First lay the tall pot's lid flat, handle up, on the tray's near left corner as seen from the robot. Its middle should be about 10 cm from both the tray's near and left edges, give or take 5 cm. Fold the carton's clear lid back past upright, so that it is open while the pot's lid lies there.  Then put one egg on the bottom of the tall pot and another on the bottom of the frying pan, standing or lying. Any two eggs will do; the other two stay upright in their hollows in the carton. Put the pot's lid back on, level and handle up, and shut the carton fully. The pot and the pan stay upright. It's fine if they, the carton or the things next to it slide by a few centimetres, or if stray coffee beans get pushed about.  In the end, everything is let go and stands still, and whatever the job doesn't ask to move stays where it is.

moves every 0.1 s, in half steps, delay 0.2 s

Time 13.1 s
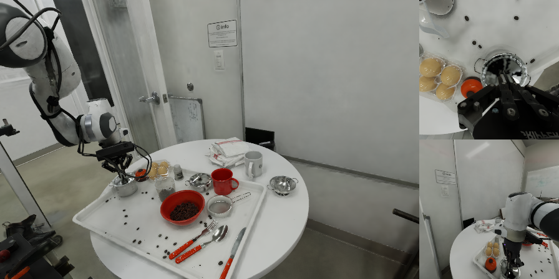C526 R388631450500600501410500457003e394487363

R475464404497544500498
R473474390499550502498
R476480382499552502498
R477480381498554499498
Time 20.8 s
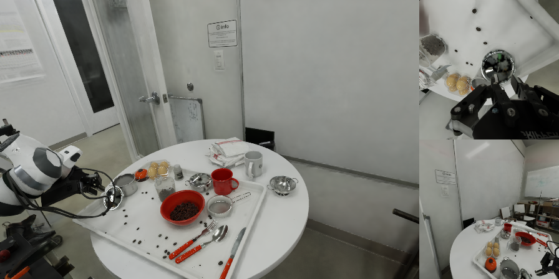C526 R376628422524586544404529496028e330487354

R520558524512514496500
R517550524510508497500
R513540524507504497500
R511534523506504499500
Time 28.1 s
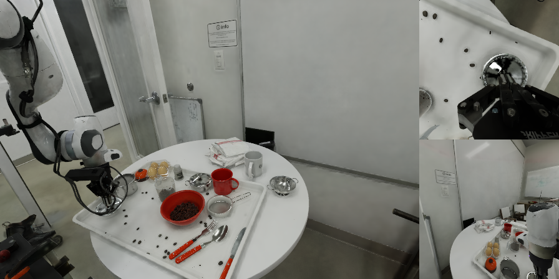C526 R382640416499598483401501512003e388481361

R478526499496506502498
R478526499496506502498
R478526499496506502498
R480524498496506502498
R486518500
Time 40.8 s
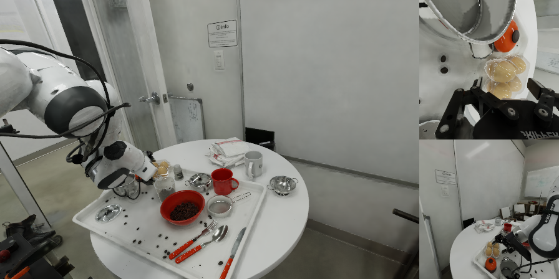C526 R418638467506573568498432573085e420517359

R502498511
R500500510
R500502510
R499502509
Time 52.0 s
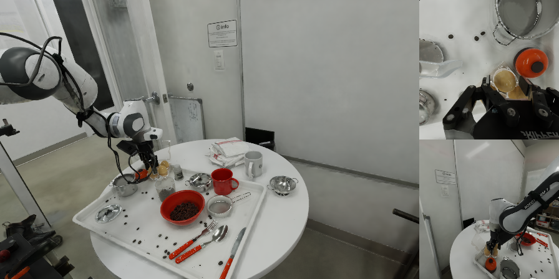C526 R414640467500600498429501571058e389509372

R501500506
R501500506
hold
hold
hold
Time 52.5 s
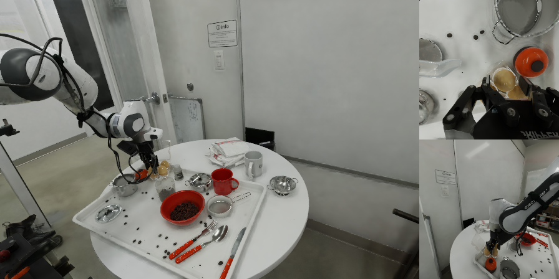C526 R414640467500600499429501571058e389509372

hold
hold
hold
R500500500502502501460
R498500499502502501460
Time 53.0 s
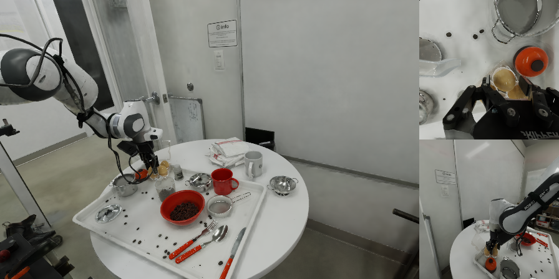C526 R414640468500600499429501571058e389510372

R498500499502500501460
R497500498500500500460
R495500497499500502460
R495500497499500502460
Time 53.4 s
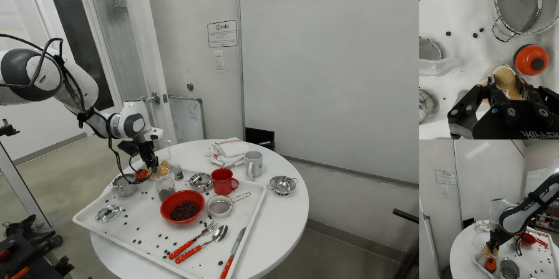C526 R415640468500600500430500571040e389510372

R495500497499500502460
R495500497
R495500497
R495500497
R497500498
R497496498
R497490498
R496480495
R496470492
R495454487
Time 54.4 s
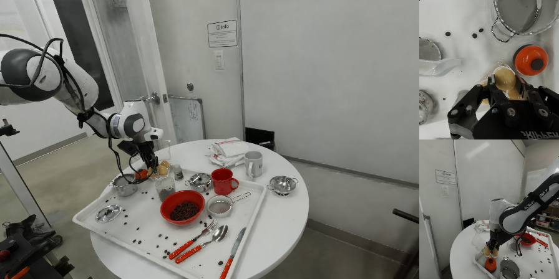C526 R414640468500600500430500571040e389509372

R494438481
R497414480
R499396480
R488392472501500496490
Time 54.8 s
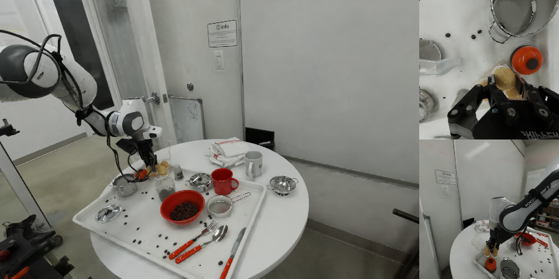C526 R413636468499600501430499571040e389505371

R476394461503500492490
R455422446513500482490
R442446437521500471490
R432472423525500464490
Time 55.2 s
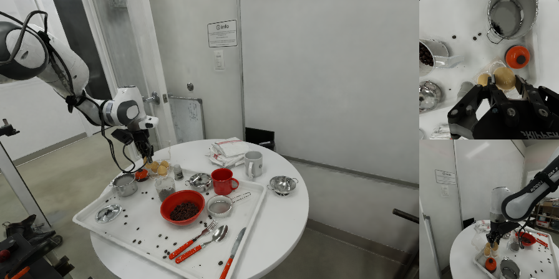C526 R411623468500600504430497572040e385495368

R432484415527500462490
R447484426521500471490
R460478435518500474490
R474474447518500478490
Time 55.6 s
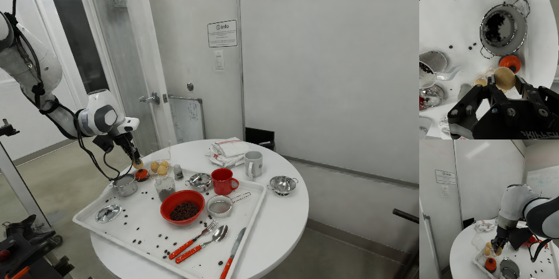C526 R399623460515597517430499571040e373485365

R483472458517498480490
R484474464515498482490
R485474472512498484490
R494476481508498489490
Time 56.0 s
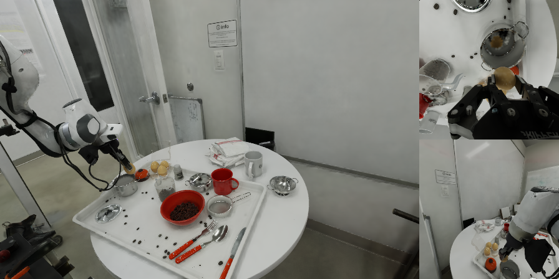C526 R393623454524594524430499572040e361482363

R495478487508498489490
R499480492509498491490
R499482492510498490490
R494484491510498490490
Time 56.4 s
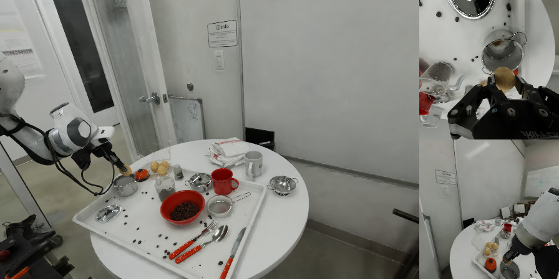C526 R391622451528592527430500572040e354482361

R493486493508498489490
R495488497507498490490
R502490501506498492490
R508488506505498493490
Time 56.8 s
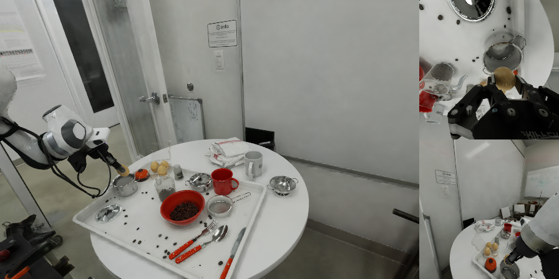C526 R388622449530591529431500572040e349482360

R511488508503498495490
R511486508503498495490
R509488509505496496490
R505490506503496495490
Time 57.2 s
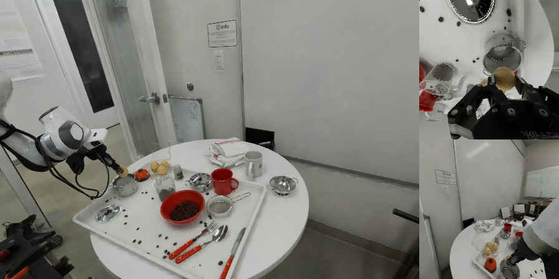C526 R389622449531590530431500572040e347482360

R502494504
hold
hold
hold
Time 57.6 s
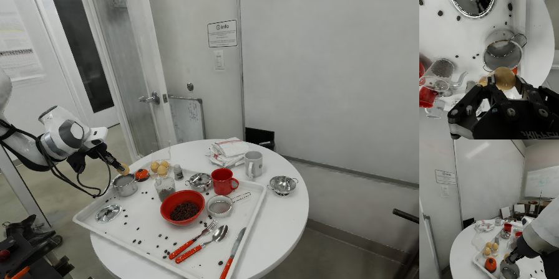C526 R389620450532589532430500571040e346482359

hold
hold
hold
hold
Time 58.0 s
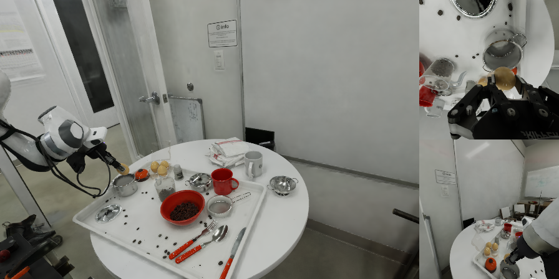C526 R389621450533589532430501571040e346483360

hold
R500520500
R500540500
R500570500
R498592503
R496586509
R497580515
R499570519
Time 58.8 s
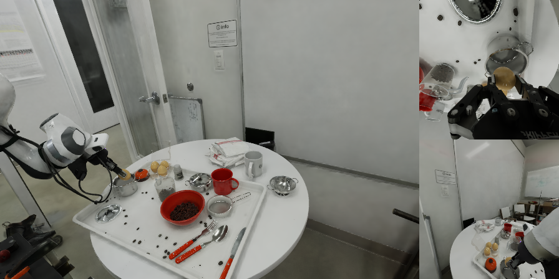C526 R390630448533589531429502571040e345489362

R498558520
R496550519502502504490
R496534519502504504490
R496522517501504506490
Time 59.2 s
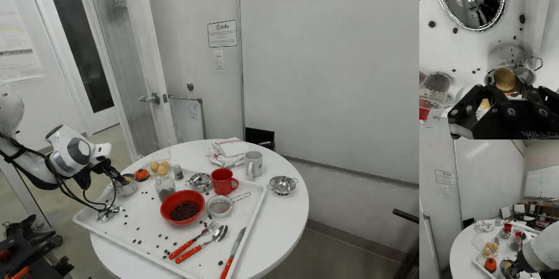C526 R390638448534589531429502570040e344496366

R494512515501504506490
R495508514501502506490
R496506512502502504514
R495506511502502504513
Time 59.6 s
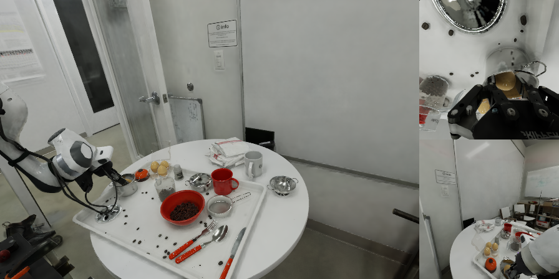C526 R390640449534589532429502570040e344498367

R496506509500502503513
R497506508500500503508
R500504503
hold
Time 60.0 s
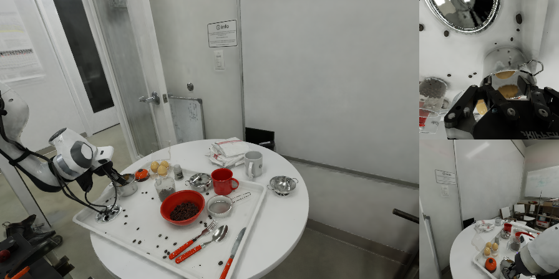C526 R389641450532589532430499572053e345499367

hold
hold
hold
hold
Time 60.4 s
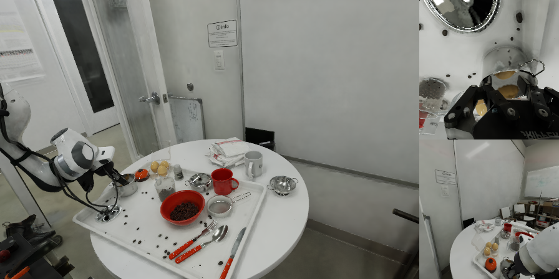C526 R390641450532589532430500571053e346499367

hold
R497478498
R497458498
R498420496
R500386493
R519390491492490501500
R533406489480480503500
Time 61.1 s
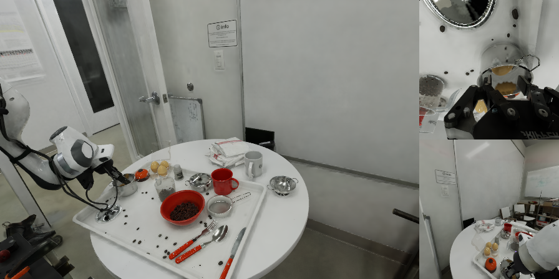C526 R389636453531589534429498570053e348495366

R552440493473468508500
R569466502470460511500
R582480516469456512500
R585486528469454512500
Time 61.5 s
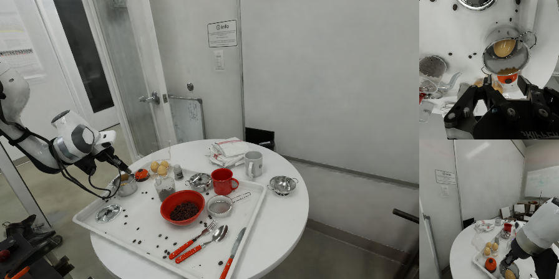C526 R394627454525592530421502561053e360486364

R582490536470454511500
R575494539470452511500
R570498540471452509500
R567508540473452508500
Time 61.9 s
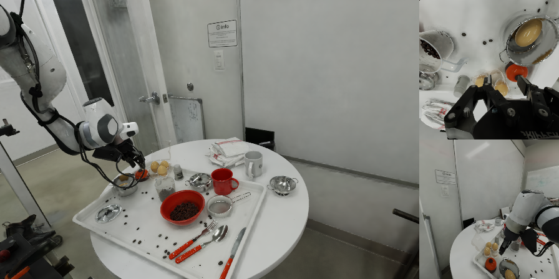C526 R408625458513597521409503541053e384485364

R548516532479464505500
R544522528482470504500
R536526525482472504500
R533522523482474502500
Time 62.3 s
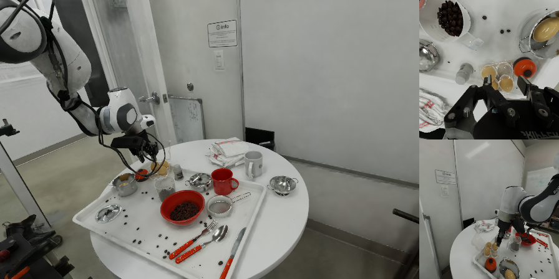C526 R418623463505599513402502522053e397489363

R532518520483478503500
R526516516487484501500
R521514512488488499500
R519514508488490499500
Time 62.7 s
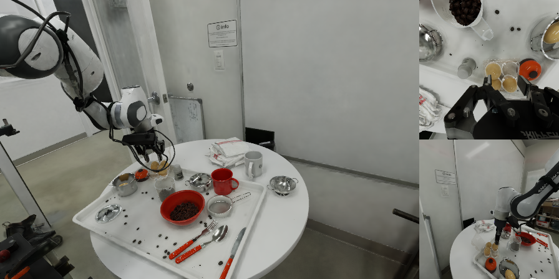C526 R422625466501600507401500510053e401495364

R517512507488488499500
R520512507488488499500
R521512505490490500500
R519512504490490500500
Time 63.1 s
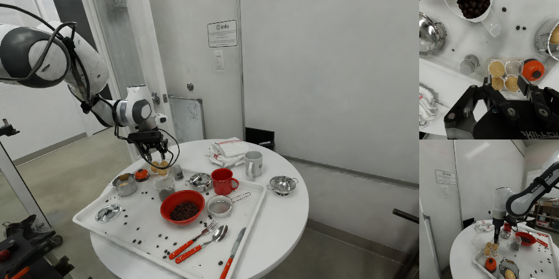C526 R424625467500600504400499505053e403499365

R513512502491494499500
R507510500492496497500
R504510498492498497500
R501508496494498498500
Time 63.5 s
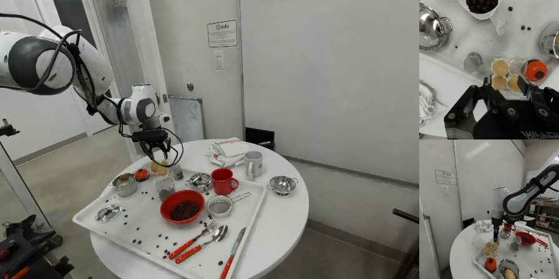C526 R427626469499600503400499501053e404502366

R502508494494500498500
R502506494494500498500
R502506494495500497500
R502504497
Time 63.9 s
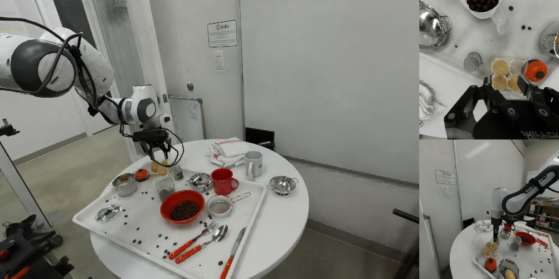C526 R427626468498600501400498501053e404503366

hold
hold
hold
hold
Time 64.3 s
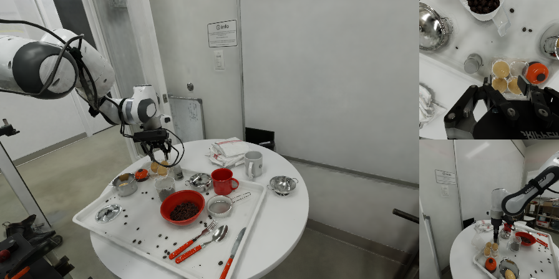C526 R427627468499600500400499500053e404504366

hold
hold
hold
hold
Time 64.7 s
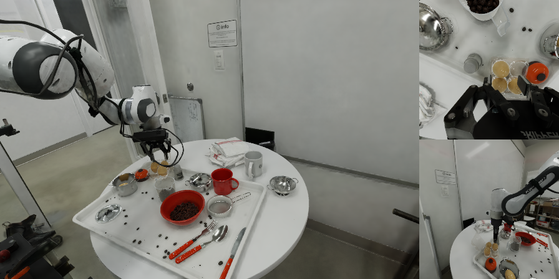C526 R427627468499600500400499501053e404504366

hold
R501514498
R500528497498502499500
R498544499
R499552502
R501548506
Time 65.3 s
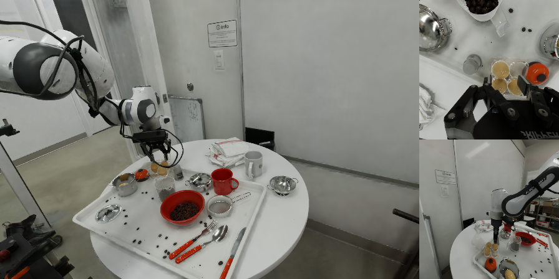C526 R426629467499600499400499502053e404506367

R504542508
R505534511
R506528512
R506524512
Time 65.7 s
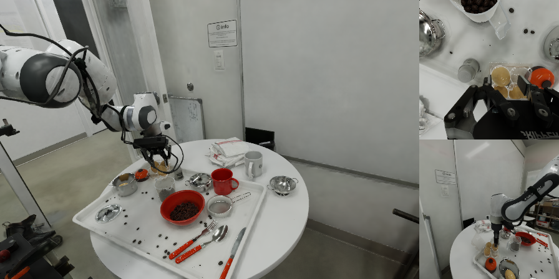C526 R426635466499600498400499502053e403510368

R505522513506502499500
R505522513507502497500
R504522512507500497500
R505518511
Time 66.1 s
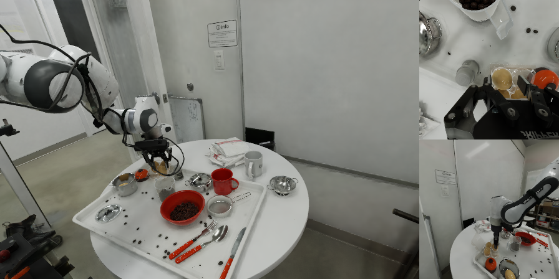C526 R426638467499600498400499502053e403512368

R505514511
R505508511
R505504511
R505504511
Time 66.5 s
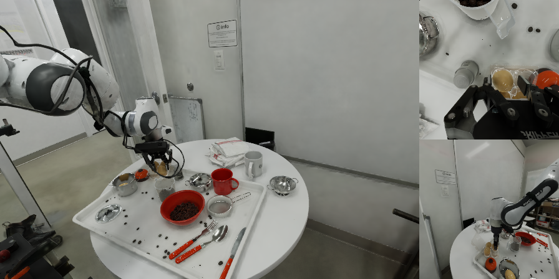C526 R426640467499600498400499502053e403513368

R505504511
R503504507
R502504504
hold
